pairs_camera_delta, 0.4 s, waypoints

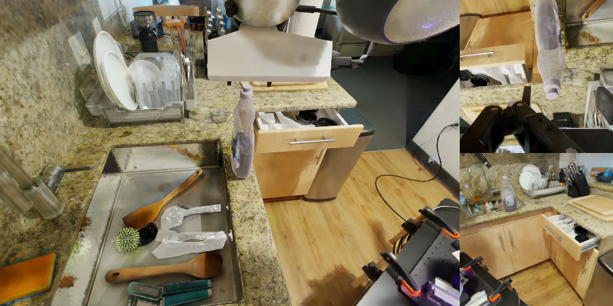R 35 -138 424, 0 26 97, -100 -4 1, 71. Camera 680, 2 -73 -68

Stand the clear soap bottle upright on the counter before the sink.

position x=+0 y=+0 z=-1 rotation rx=+0.0 ry=-0.1 rz=+0.0 grip=-1
